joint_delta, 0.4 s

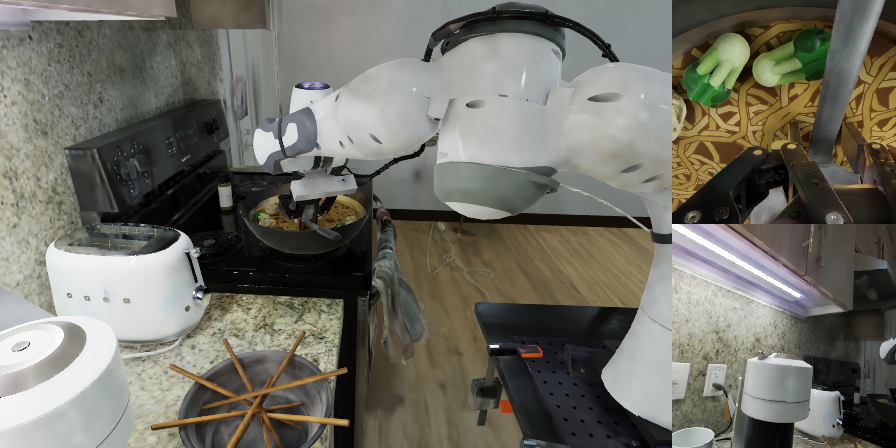R joints 22 71 -72 -96 71 125 -2, 577 -424 77, 9 -25 -97, 93 37 -1, 36. Camera 462 489 491, 4 -91 -41, -100 -5 0

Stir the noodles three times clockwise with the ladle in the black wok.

R511482482493486482504499
